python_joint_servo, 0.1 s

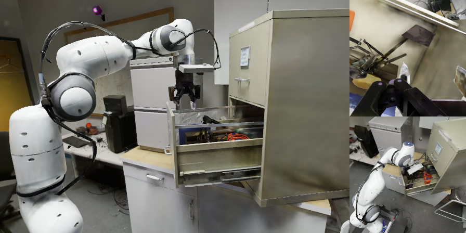R joints -7 3 -9 -73 -2 74 -77, 503 -162 433, -5 -3 -100, -86 50 3, 69. Camera -169 -558 590, 81 54 -23, 55 -83 -5
arm.servo_j([-0.126, 0.061, -0.163, -1.279, -0.042, 1.294, -1.343])
arm.gripper.move(0.069)

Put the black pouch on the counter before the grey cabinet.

arm.servo_j([-0.143, 0.076, -0.164, -1.388, -0.036, 1.402, -1.597])
arm.gripper.move(0.068)
